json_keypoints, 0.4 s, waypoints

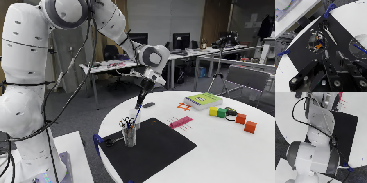R 466 82 195, -49 1 -87, 54 79 -29, 24. Camera 132 -586 579, 42 83 -37, 89 -46 -3
{"arm": {"points": [524.4, 81.3, 300.0, 454.2, 65.2, 201.6, 477.6, 99.7, 188.9]}}

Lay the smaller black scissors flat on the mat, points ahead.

{"arm": {"points": [516.4, 58.3, 266.7, 437.0, 47.6, 174.7, 460.8, 81.7, 160.7]}}
